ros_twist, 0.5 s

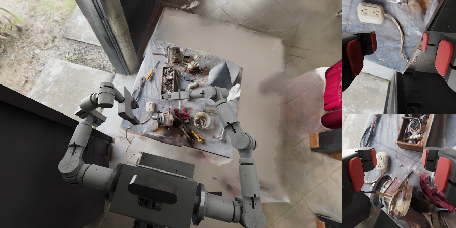R 604 80 191, 21 51 -84, 40 -82 -40, 106. L 415 289 189, 3 -10 -99, -95 -31 0, 106. Camera 128 -36 1303, 30 7 -95, 23 -97 0

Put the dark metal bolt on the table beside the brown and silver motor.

finished: true
